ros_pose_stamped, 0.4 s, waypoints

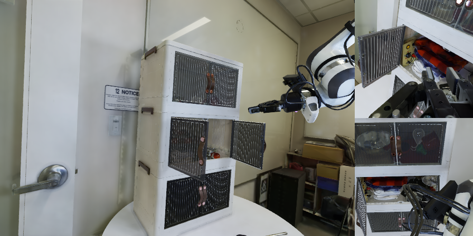R 544 -85 564, 75 61 -28, 66 -72 20, 25. Camera 143 555 536, 82 -57 -3, -57 -82 6
pose: {position: {x: 0.5436, y: -0.0851, z: 0.5638}, orientation: {x: -0.723, y: -0.344, z: -0.583, w: 0.141}}
gripper: {position: 0.0251}

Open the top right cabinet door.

pose: {position: {x: 0.6191, y: -0.1216, z: 0.6971}, orientation: {x: -0.687, y: -0.272, z: -0.626, w: 0.250}}
gripper: {position: 0.0252}
